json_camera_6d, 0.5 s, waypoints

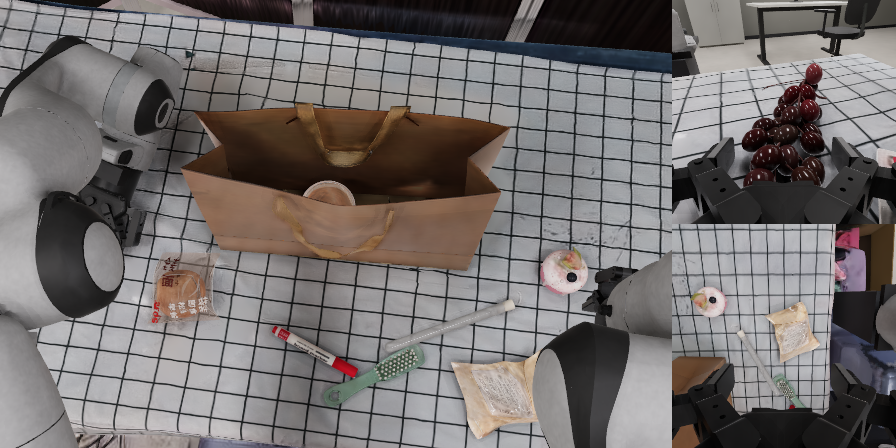R 286 139 791, -2 33 95, -14 93 -32, 85. L -398 44 1118, -39 92 9, -91 -40 13, 85. Camera 1095, 0 -29 -96
{"right": {"position": [0.286, 0.139, 0.791], "rotation": [0.990, 0.141, -0.027, -0.143, 0.935, -0.325], "gripper": 0.085}, "left": {"position": [-0.398, 0.044, 1.118], "rotation": [-0.156, 0.029, -0.987, -0.906, -0.402, 0.131], "gripper": 0.085}}

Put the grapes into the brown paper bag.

{"right": {"position": [0.286, 0.139, 0.791], "rotation": [0.990, 0.141, -0.027, -0.143, 0.935, -0.325], "gripper": 0.085}, "left": {"position": [-0.398, 0.043, 1.115], "rotation": [-0.156, 0.029, -0.987, -0.906, -0.403, 0.131], "gripper": 0.085}}
